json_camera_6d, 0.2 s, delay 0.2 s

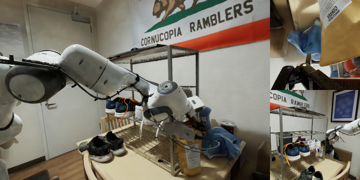R 298 201 655, 55 62 56, -67 -8 74, 78. Camera 514, -6 -99 -12
{"arm": {"position": [0.298, 0.201, 0.655], "rotation": [-0.497, 0.784, -0.372, -0.672, -0.076, 0.737], "gripper": 0.078}}

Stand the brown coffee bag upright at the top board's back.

{"arm": {"position": [0.301, 0.207, 0.664], "rotation": [-0.469, 0.795, -0.384, -0.681, -0.049, 0.731], "gripper": 0.034}}
